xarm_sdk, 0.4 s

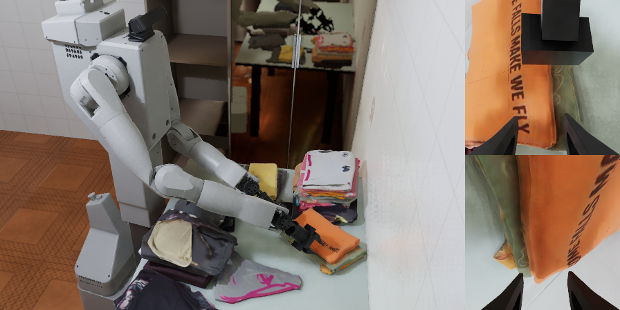R 849 -144 77, 68 22 -69, 40 68 61, 39. L 700 -49 80, 77 -7 -63, -48 -72 -51, 40. Camera 962 -1461 1389, -27 78 -56, 94 33 0
right.set_servo_cartesian([849.4, -144.1, 77.0, 138.5, 22.0, 131.1])
right.set_gripper_position(369)
left.set_servo_cartesian([700.3, -49.2, 79.6, -141.3, -35.9, -58.7])
left.set_gripper_position(376)

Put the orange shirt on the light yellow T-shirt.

right.set_servo_cartesian([858.2, -134.8, 56.7, 138.0, 22.2, 130.7])
right.set_gripper_position(367)
left.set_servo_cartesian([709.2, -45.7, 59.4, -141.6, -36.5, -58.9])
left.set_gripper_position(374)
